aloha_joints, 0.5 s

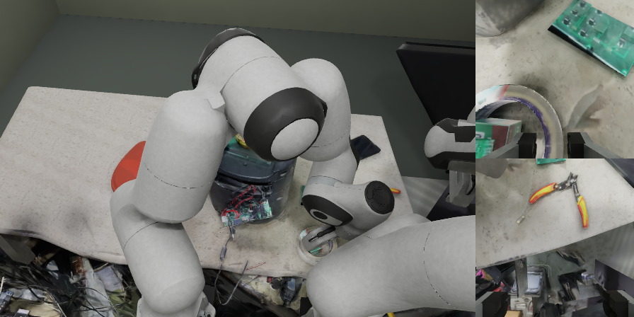R joints 36 -27 -79 -151 -41 138 -42, 324 -442 181, 0 0 -100, 98 -20 0, 77. L joints -55 21 -3 -143 47 157 -91, 227 -177 40, 22 16 -96, 55 -83 -1, 24. Camera -315 5 971, 64 8 -77, 12 -99 0
[-0.954, 0.373, -0.052, -2.503, 0.828, 2.738, -1.592, 0.31, 0.633, -0.465, -1.380, -2.640, -0.720, 2.405, -0.735, 0.98]

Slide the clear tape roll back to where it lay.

[-0.971, 0.415, -0.031, -2.483, 0.866, 2.760, -1.632, 0.34, 0.633, -0.465, -1.380, -2.640, -0.720, 2.405, -0.735, 1.00]
